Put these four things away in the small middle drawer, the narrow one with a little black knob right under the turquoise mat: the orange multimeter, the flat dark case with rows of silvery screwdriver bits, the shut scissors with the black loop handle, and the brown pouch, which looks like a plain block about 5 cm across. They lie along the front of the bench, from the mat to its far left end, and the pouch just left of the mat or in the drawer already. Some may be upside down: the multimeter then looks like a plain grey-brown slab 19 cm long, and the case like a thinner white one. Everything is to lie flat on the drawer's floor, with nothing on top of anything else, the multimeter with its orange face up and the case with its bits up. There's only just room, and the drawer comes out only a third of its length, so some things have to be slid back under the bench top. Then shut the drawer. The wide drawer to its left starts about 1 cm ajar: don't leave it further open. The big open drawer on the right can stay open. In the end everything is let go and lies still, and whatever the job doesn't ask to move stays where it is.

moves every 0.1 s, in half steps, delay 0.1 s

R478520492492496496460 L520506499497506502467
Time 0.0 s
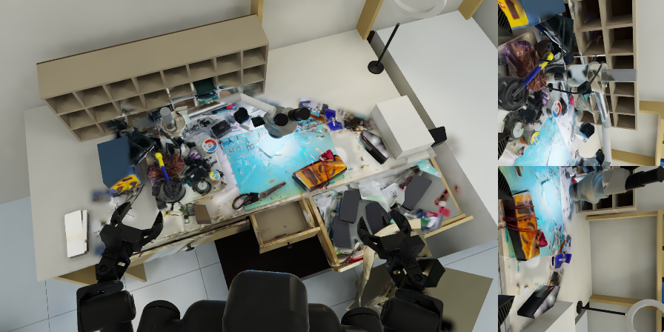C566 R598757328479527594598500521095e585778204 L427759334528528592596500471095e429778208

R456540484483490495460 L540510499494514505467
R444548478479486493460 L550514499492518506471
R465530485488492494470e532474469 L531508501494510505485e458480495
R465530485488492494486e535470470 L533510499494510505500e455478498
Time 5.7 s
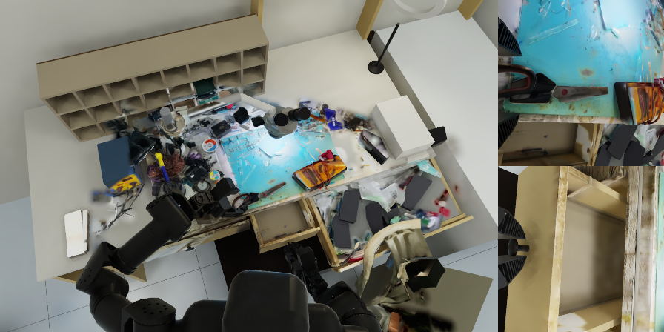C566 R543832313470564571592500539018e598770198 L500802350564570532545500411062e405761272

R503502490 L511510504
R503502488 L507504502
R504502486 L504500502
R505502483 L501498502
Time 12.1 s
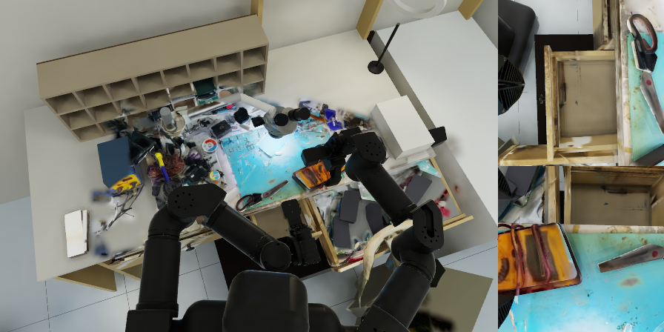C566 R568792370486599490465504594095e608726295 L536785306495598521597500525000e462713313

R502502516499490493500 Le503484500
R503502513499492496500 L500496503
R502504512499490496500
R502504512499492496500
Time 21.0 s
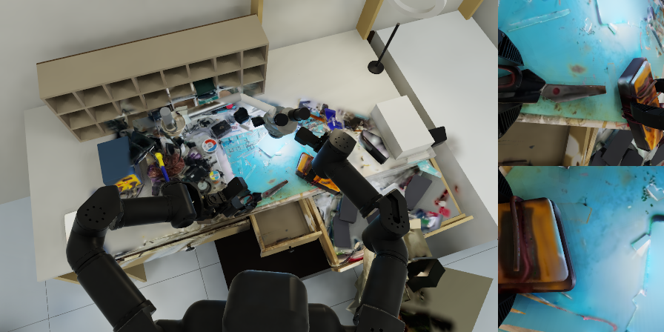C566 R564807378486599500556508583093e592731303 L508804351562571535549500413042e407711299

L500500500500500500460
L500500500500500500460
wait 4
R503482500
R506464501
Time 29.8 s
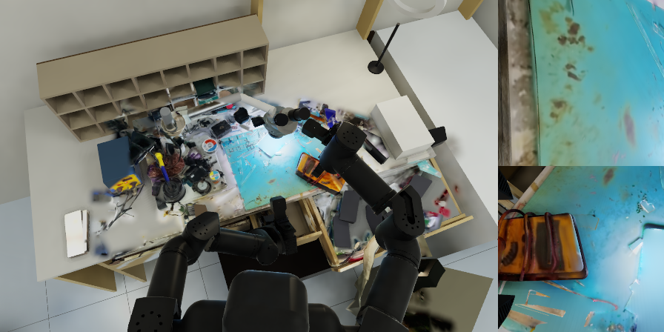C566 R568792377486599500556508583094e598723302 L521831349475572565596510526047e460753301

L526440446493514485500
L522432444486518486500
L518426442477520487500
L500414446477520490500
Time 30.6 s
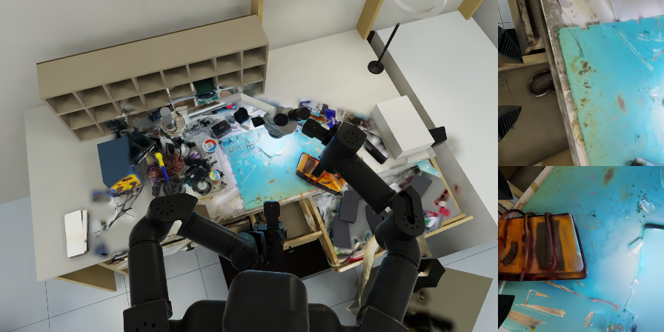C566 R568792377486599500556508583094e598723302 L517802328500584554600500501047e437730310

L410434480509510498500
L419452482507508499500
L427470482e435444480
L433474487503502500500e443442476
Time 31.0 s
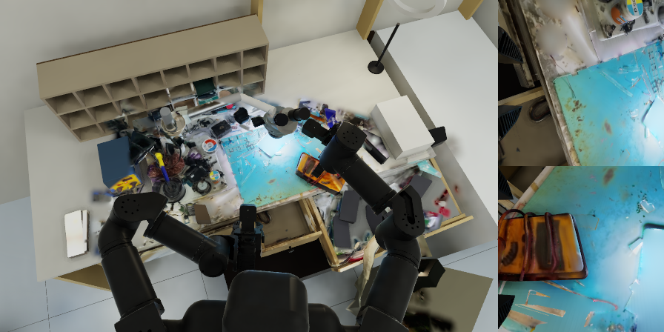C566 R568792377486599500556508583094e598723302 L500793324503582557600499495047e421720307

L457482494
L455490495
L440492492502498499500e445470467
L426490490e434468456
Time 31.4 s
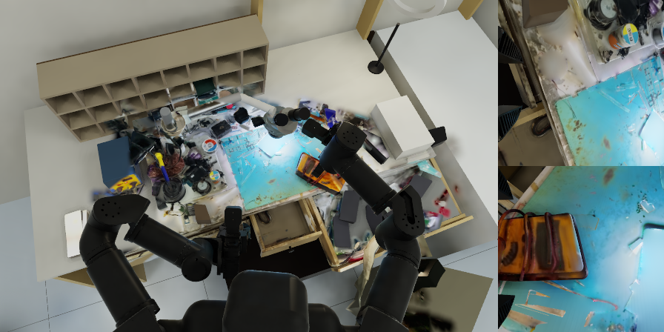C566 R568792377486599500556508583094e598723302 L489790323503581559600500496047e411713302

L454494493
L454496493500496500500
L440496492500496500500
L426498490498494501500
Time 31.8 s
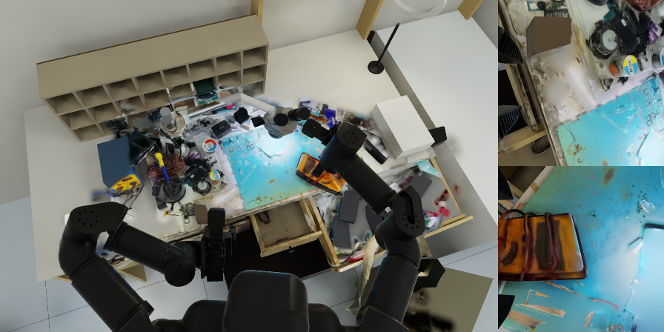C566 R568792377486599500556508583094e598723302 L478789321501581559600500498047e400709293

L455496495
L458496495502496499500
L443496492500496497500
L426498490499494498500
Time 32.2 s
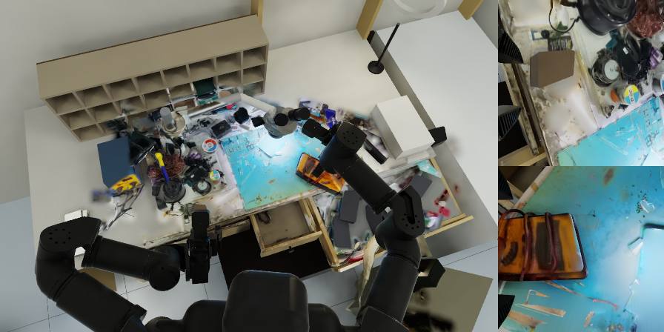C566 R568792377486599500556508583094e598723302 L466789320499581558600500501047e389709279

L456494496
L456494496502496499500
L443494492500496500500
L428494493500492497500
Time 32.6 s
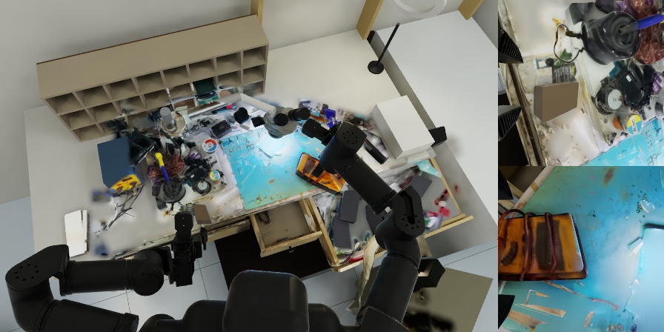C566 R568792377486599500556508583094e598723302 L455789318497581558600501503047e380715257

L459494500
L456492502503494498500
L442494498500496500500
L426494497502492499500e519538393
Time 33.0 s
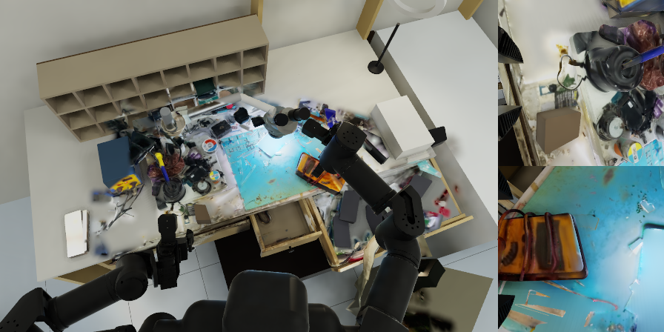C566 R568792377486599500556508583094e598723302 L444788317496582558600500506047e378727234

L453494499
L452498495500496500500
L441498493499496498500
L423496493500492500500
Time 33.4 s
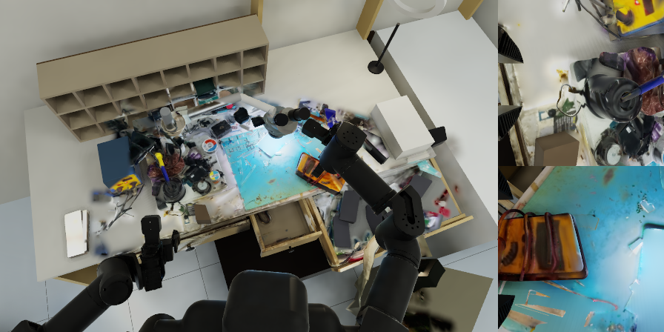C566 R568792377486599500556508583094e598723302 L433788315495581558600500508047e382732219

L452496497
L452496497500496500500
L441498493499496498500
L423498493500492500500e517488453
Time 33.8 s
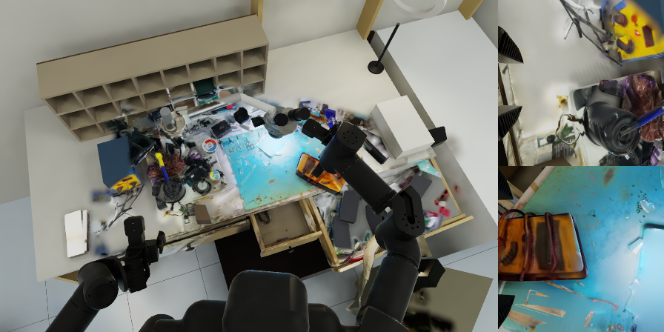C566 R568792377486599500556508583094e598723302 L421787314494582557599500511047e385733210

L453498496e509486473
L451500493
L441500493500496500500
L421500494500492500500
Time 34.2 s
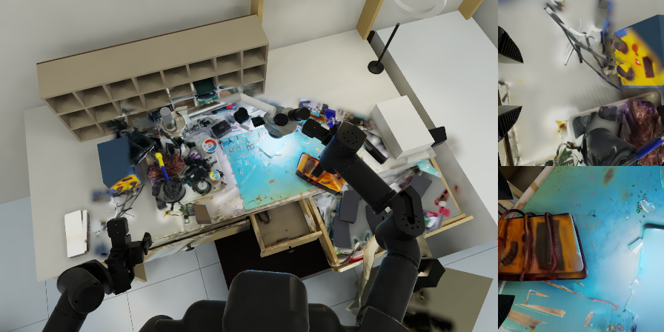C566 R568792377486599500556508583094e598723302 L410787313492582557599500513047e387732204

L453500496
L451500496e503484485
L441502496502496499500e505480483
L420504492500492500500
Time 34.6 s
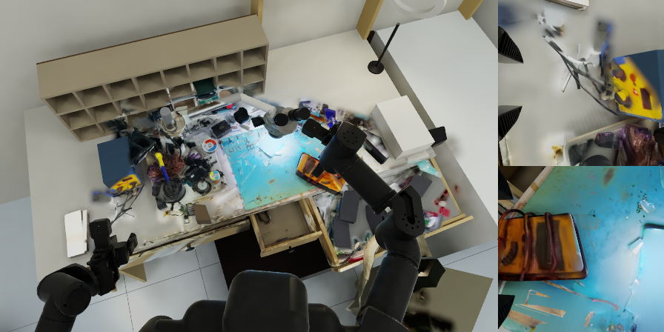C566 R568792377486599500556508583094e598723302 L399788313491581558599500516047e389731201

L454504493
L453502496
L441504496500498500500
L422504495500494500500
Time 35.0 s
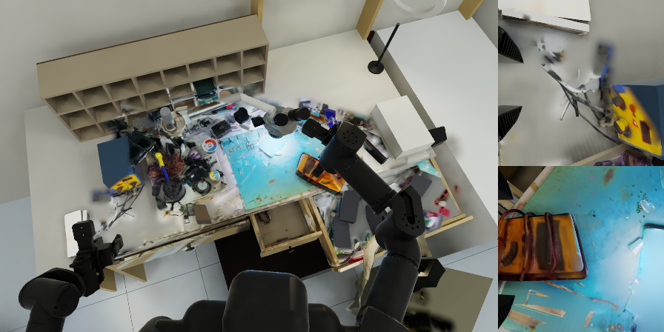C566 R568792377486599500556508583094e598723302 L387789312490582557598500517047e389729199

L455502498e498486497
L455504498500496500500e496482498
L442508498
L429506498500496500500
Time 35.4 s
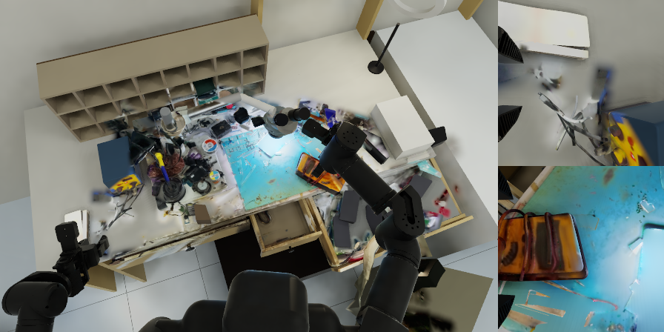C566 R568792377486599500556508583094e598723302 L376790311489582557598500520047e389727199

L453504499
L463504499
L467504501500498500500
L466504499
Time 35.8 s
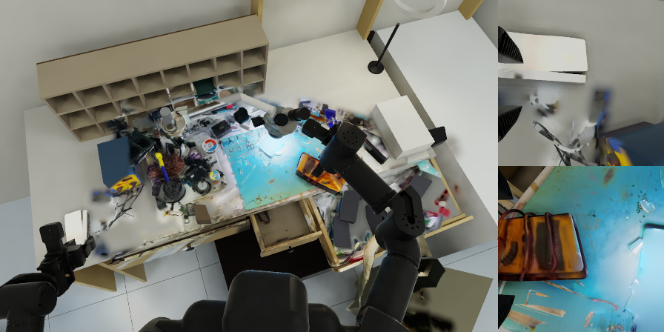C566 R568792377486599500556508583094e598723302 L367791310488582556598500521047e388726200

L474502500
L478502502e497486502
L484500502e495486504
L486502498
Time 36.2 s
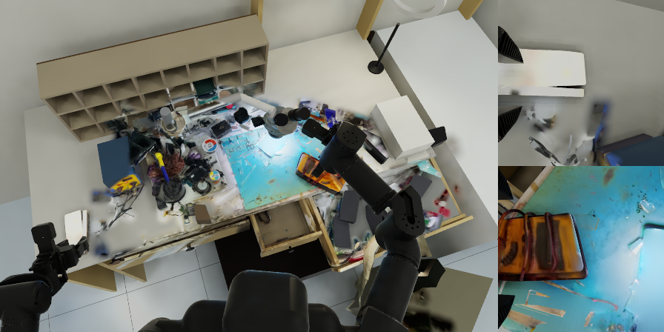C566 R568792377486599500556508583094e598723302 L362791310488582556598500522047e388725200

L487500500
L487500503
L487500503500498500500
L488500502
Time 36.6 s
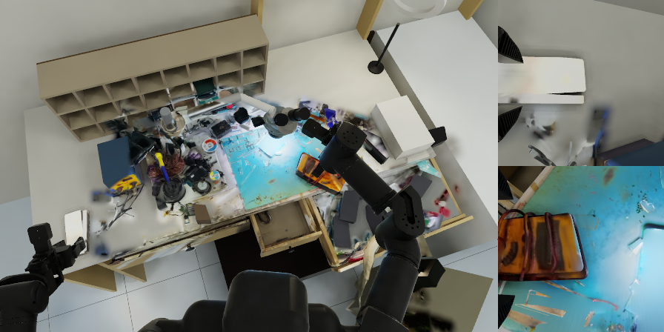C566 R568792377486599500556508583094e598723302 L359792310487582556597500522047e387724201

L496500501
hold
hold
hold
L498520514502500499540
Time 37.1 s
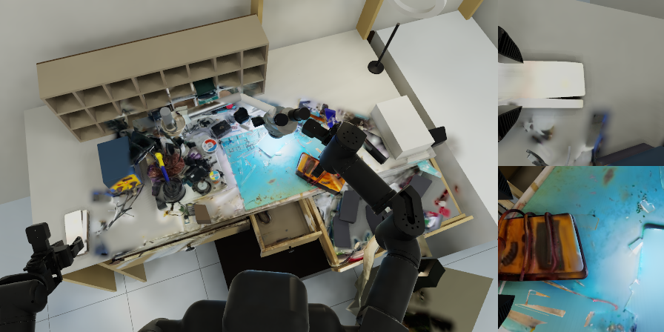C566 R568792377486599500556508583094e598723302 L359792310487582556597500523047e387724202

L497538525502500499540
L499532518500500500534
L498526517500498500516
L495526519500498500505
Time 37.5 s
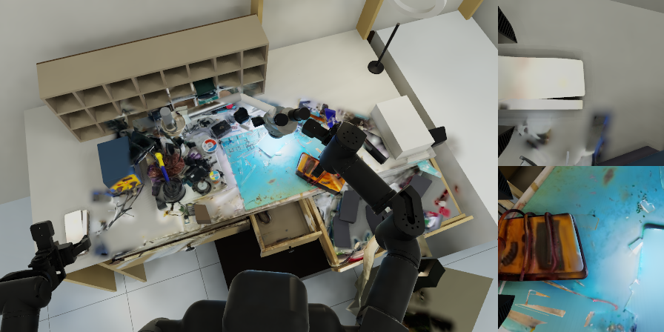C566 R568792377486599500556508583094e598723302 L358798314486582556597500523089e385725205

L499528518
L497518512
L497514510
L497512512
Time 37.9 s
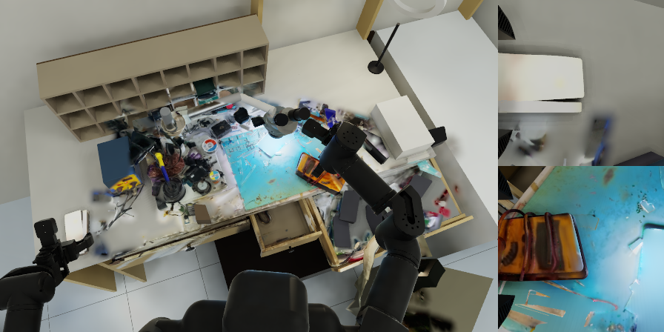C566 R568792377486599500556508583094e598723302 L357802317486582555597500524090e384726208

L499512511
L497510510
L499510508
L499510508
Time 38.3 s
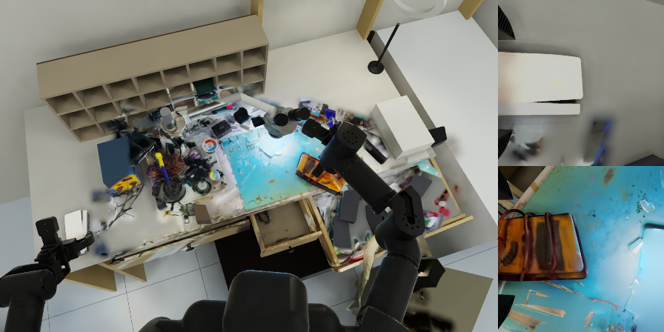C566 R568792377486599500556508583094e598723302 L357805318487582555597500524090e383726210

L499510508
L498506507
L498502504
hold
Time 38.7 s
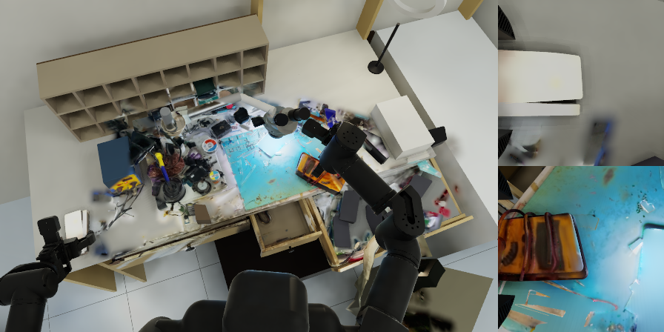C566 R568792377486599500556508583094e598723302 L357806319486582555597500524090e383727211

hold
hold
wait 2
R500500500500500500486 L501498502500500500460
R500500500500500500486 L500498500500500500460
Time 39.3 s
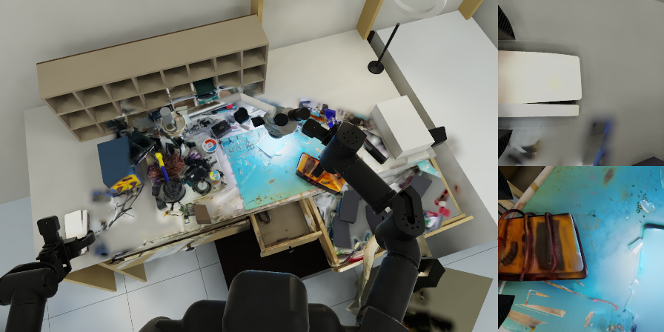C566 R568792377486599500556508583092e598723302 L357806319486582556597500524086e383727211

R500500500500500500488 L500500500500500500460
R500500500500500500495 L502500499500500500460
L502500499500500500460
L500500500500500500460
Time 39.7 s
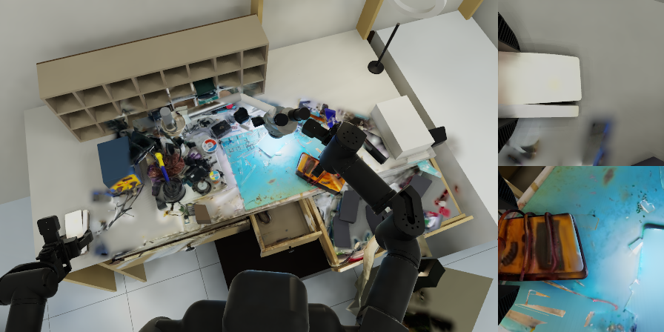C566 R568792377486599500556508583080e599723301 L357806320486582556597500524071e383727210

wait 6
R489490483500508513500 L506470495502500499490
R480482465499516524500 L514442492
R485486468499514518500 L510444497502500499490
R482490471499510518500 L529458495502502493490
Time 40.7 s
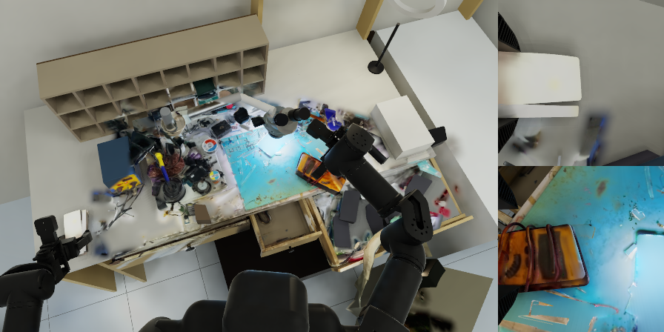C566 R566789372476597501561514578080e603725298 L359798318488582556597499524071e384726208

R477488467499512521500 L548462487503504490490
R484486467499514521500 L557460485504504489490
R478486466499512521500 L558460487504504489490
R481486467499514521500 L560464485503504488490e510486477
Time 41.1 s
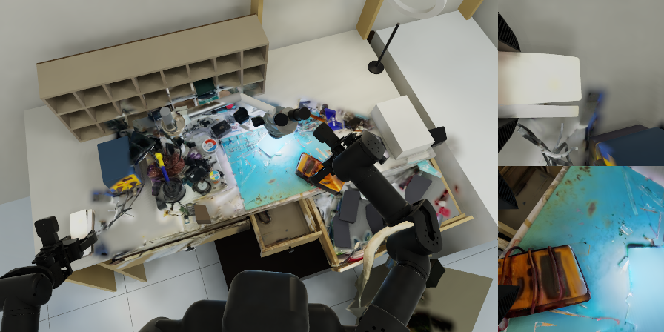C566 R562786366462592504565524572080e609729294 L370791315496582557597490521071e386725204

R481486467497514522500 L561464487503504488490e510482477
R487492480498508514500 L534478491501502494490
R495488484500510513500 L538480493502502493490
R483488472499512518500 L555474489503502488490
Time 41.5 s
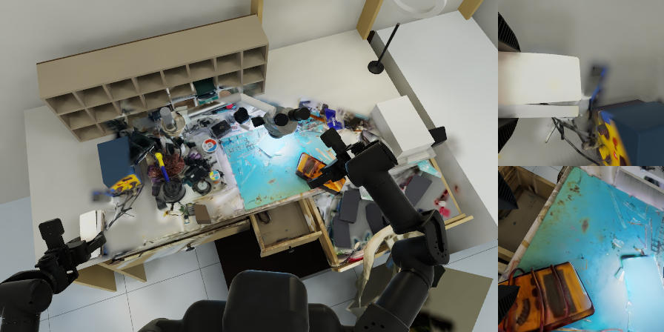C566 R558784360451587506567534566080e613733289 L380786313503581559596482519071e388724200

R490484475501514520500 L566468486504504486490
R491492482500508513500 L538478493502502493490
R491492482497510512500 L540480496501502492490e504488492
R484488474497512518500e518520471 L557476498503504488490
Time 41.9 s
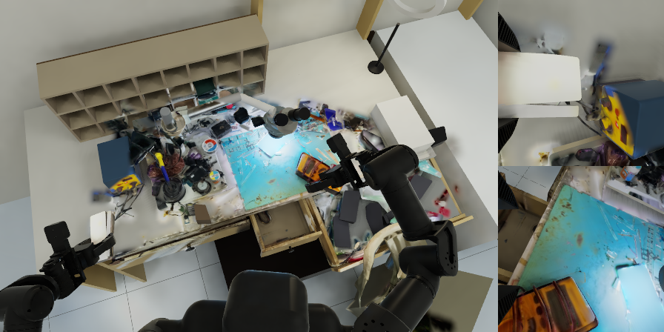C566 R555781356442581510568541561080e618735284 L390781311511579560595474518071e390724197

R489490473499516521500 L569472496503504485490
R493496485500510513500 L539482497503502490490
R491496482498508514500e520506471 L540484502503504490490
R484490477499512518500e530502461 L557480504504504486490
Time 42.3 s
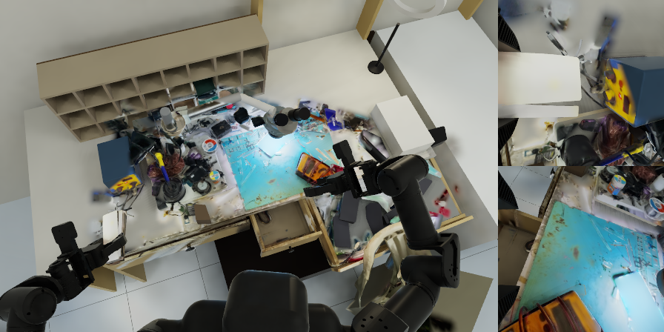C566 R552778352433573515567550556080e621739278 L401777311519577561593465515071e390722195

R489498473497514518500 L571476505505504483490e502486493
R491502482499508511500 L542486502503502490490e501484494
R492500483499508511500 L544492504501504489490
R483492478499512518500e531492452 L560486511503504482490
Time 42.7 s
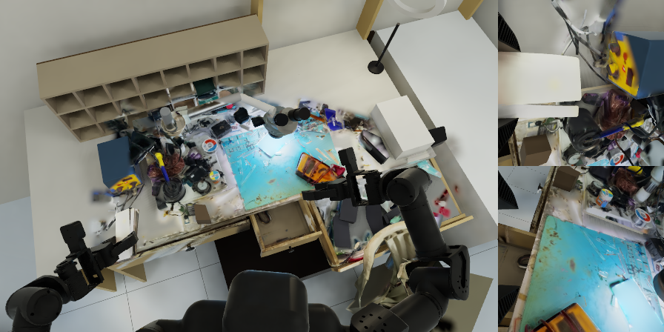C566 R550777348427566519565557550080e626740270 L411774311528574562589456512071e391721195

R483496475498514520500e536490443 L576484511504506479490
R493506478497508510500 L546488509504504489490
R488504479497508512500 L546490512503504488490e493490508
R484494480498512517500 L561488518503504482490e490488513
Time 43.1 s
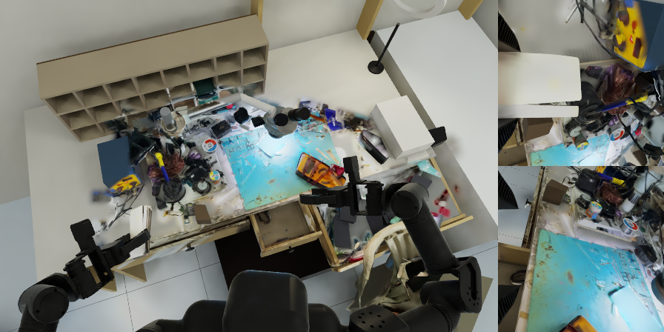C566 R547776345422557526562565544080e630739261 L422771314537568563584446509071e390721196

R482498474497512518500 L575490514502506480490
R488500482497508512500 L547494508503504488490
R489502483498508514500 L549494510503504488490
R483496482499512518500 L561488518503504482490
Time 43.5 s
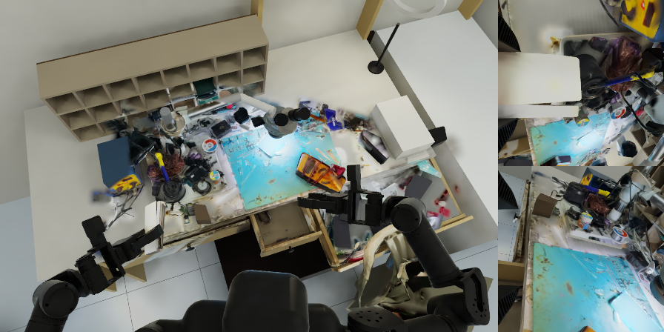C566 R545774342418548532557572539080e633740254 L433770317546562563578437506071e388721199

R479500473498514520500 L578486517504506479490
R487500480497508512500 L547492511503504488490e490492516
R487502480497506512500 L549492510502506486490e486490521
R483494485499512518500 L559492517503504482490
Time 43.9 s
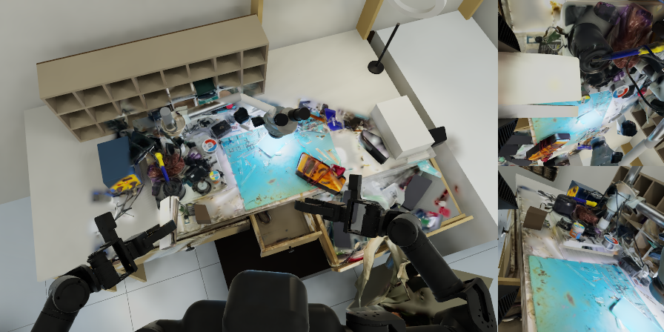C566 R542773339416538538551579534080e635739246 L444768320554555563570429502071e385722204

R478500476496512521500 L576490519504506479490
R485502481497506512500 L549494510503504488490
R486500483497508512500 L547494511503504488490
R483494485499512518500 L561492518503504482490e481492546
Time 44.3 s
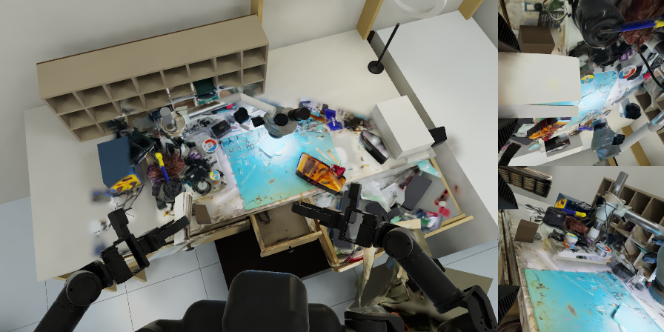C566 R539772336415529544544584530080e636739240 L455766323561547563562421499071e382722210

R478500476498514520500 L576492519504508479490e476490563
R486502483497508512500 L547500508501506489490
R485500481497506512500e490524472 L546500509501504489490
R483494485499512518500e486532463 L559494519505504483490
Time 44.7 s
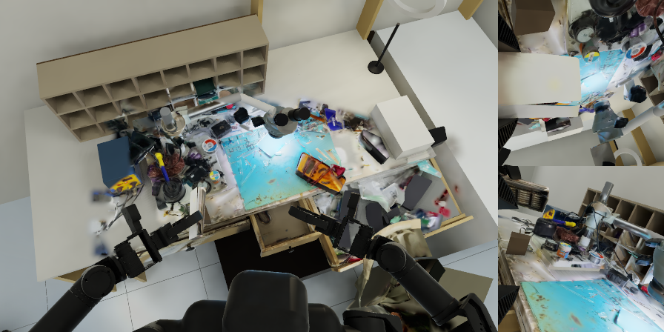C566 R536772333416520550537589526080e635741235 L466765327568539562553415495071e379721220

R478498479497514522500 L575494520504508479490
R486500483497508512500 L546498512501504489490
R488498484499508511500 L542500515500502490490
R484494487499512518500 L559496522503504485490
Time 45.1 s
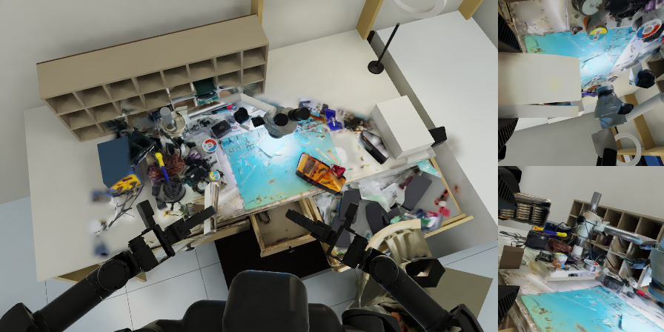C566 R533771330418511557529593523080e632747228 L477764331573530561543410493071e377721233

R477496477497514522500 L574498523505508481490
R486500486498508514500 L541502513501504489490
R486500483498508514500 L541506513500504490490
R485498484498512517500 L556502525503502485490
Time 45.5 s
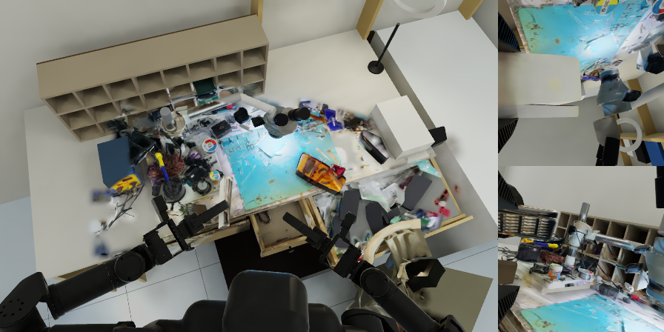C566 R530770328423501563519596521080e628752222 L488764335578520560533406489071e378719250

R477498477496514521500 L570504524503506482490
R486498486498508514500 L544506511500504490490
R485498484498508514500 L542506515501504492490e521518552
R485496484499512518500 L556498525503504485490e534528568
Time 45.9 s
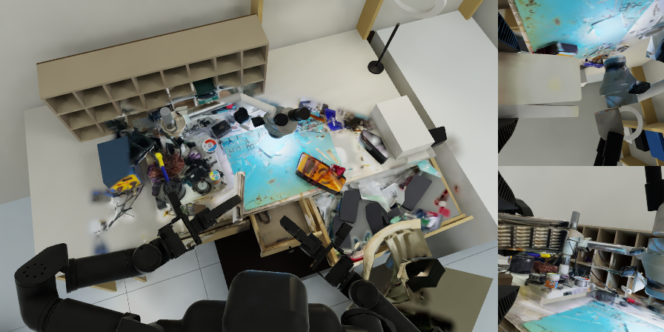C566 R527769325428493569510598519080e622758215 L499764339581512558524404487071e383719267

R480498478496512521500 L566500524503504482490
R487500487497508512500 L542502515501502489490
R494498492499504506500e481512482 L534502511501502492490
Re490506490 L532498515503502490490
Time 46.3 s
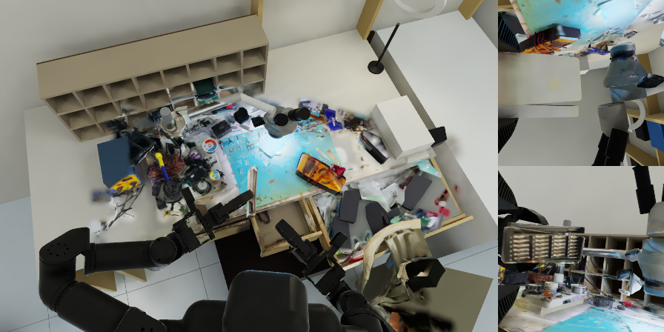C566 R524769322433488573501598518080e617762210 L508764343583504556514402485071e389723278

L534498514504504492490
L526498513502502493490
L520498509502500493490
L518498506
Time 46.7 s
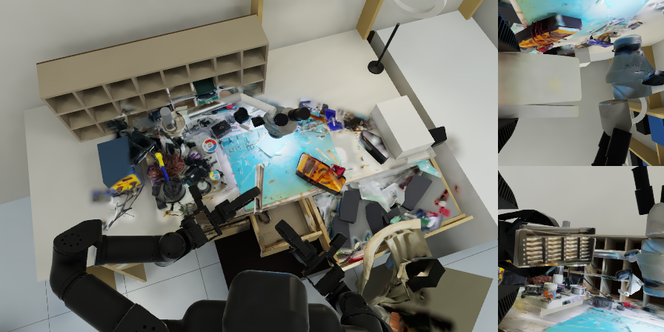C566 R524769322433487573501598518080e616762210 L514764345583498555509402483071e393726284

L515498506500502497490
L512496506502502496490e505514503
L512496506e507516502
L512500503499500496490
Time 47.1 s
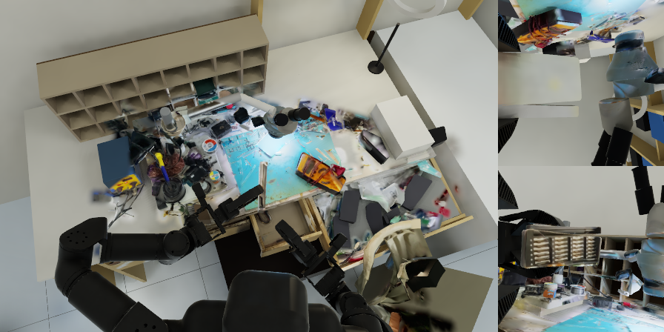C566 R524769322433487574501598518080e616762209 L516764347584497555507402483071e395728285

L512498503501502494490
L510498503
L504498502
L502496499
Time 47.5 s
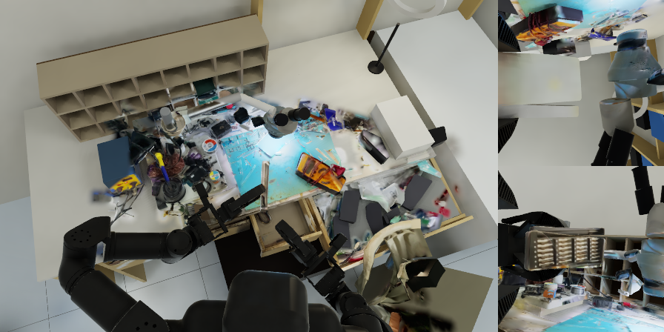C566 R524769322433487574501598518080e616763210 L518764347584495554505402483071e396729286

L502496499
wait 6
R486498524500502503500
R475494543499502506500
R480494536
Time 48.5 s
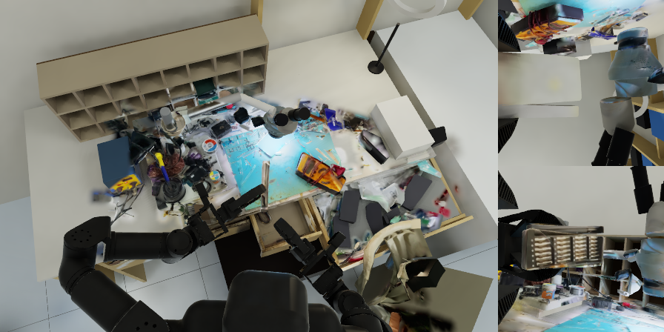C566 R521768326434486574499598518080e613765211 L518764347584494554505402483071e396729286

R482496529
R480498526
R480496523500502503500
R488500514e481516508
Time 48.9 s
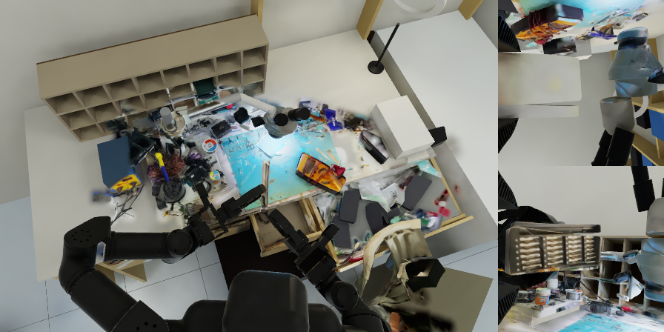C566 R518767331435485574498598518080e609771216 L518764347584494554505402483071e396729286

R490502513
R491502515
R490498513
R490500510
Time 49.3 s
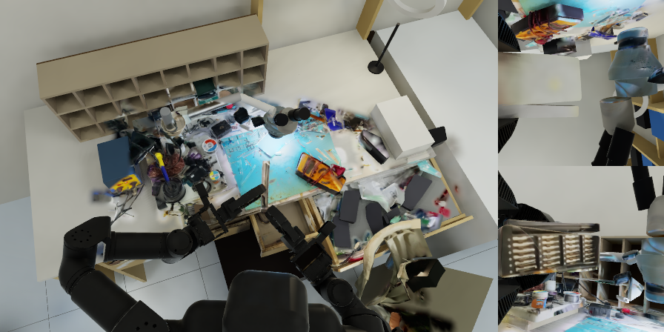C566 R516766333435485575498598518080e606773218 L518764347584494554505402483071e396729286

R492500509
R493502511
R493502511
R493502508
